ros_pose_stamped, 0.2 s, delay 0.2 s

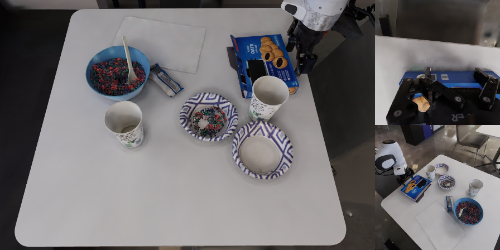R 573 143 22, -2 -1 -100, 100 -4 -1, 89. Camera 1069 -230 669, -45 5 -89, 12 99 0
pose: {position: {x: 0.5733, y: 0.1430, z: 0.0218}, orientation: {x: -0.722, y: -0.692, z: 0.008, w: 0.002}}
gripper: {position: 0.0889}

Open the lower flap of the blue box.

pose: {position: {x: 0.5758, y: 0.1331, z: 0.0187}, orientation: {x: -0.720, y: -0.694, z: 0.000, w: 0.001}}
gripper: {position: 0.0890}
